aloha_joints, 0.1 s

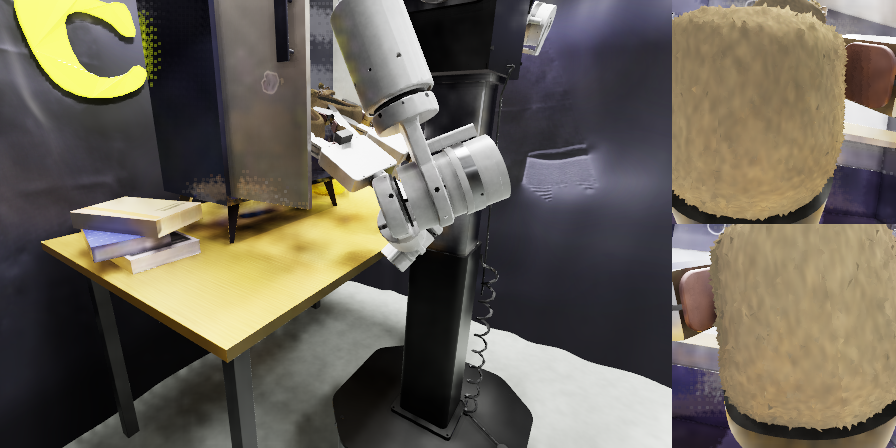R joints -74 83 -19 -90 -103 100 87, 430 -95 368, 87 17 46, 13 -98 13, 66. L joints -63 -90 152 -73 153 87 -136, 385 110 348, 87 -6 49, -16 -98 15, 56. Camera -267 849 362, 56 -77 -31, -81 -59 0
[-1.100, -1.563, 2.657, -1.273, 2.670, 1.517, -2.380, 0.55, -1.296, 1.444, -0.328, -1.577, -1.805, 1.741, 1.523, 0.66]

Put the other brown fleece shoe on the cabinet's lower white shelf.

[-1.107, -1.576, 2.653, -1.294, 2.661, 1.499, -2.360, 0.31, -1.285, 1.458, -0.308, -1.573, -1.796, 1.737, 1.515, 0.30]
